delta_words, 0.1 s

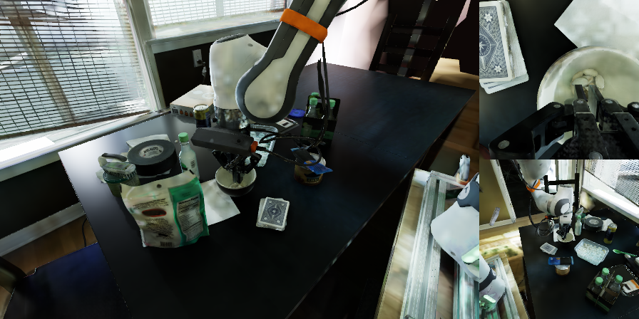R -20 418 488, 1 100 -3, -93 2 38, 10. Camera 480, -2 59 81, 100 4 0

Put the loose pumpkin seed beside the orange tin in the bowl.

R left 7 down 10 away 12 tipaway 1 tipleft 1 close 10
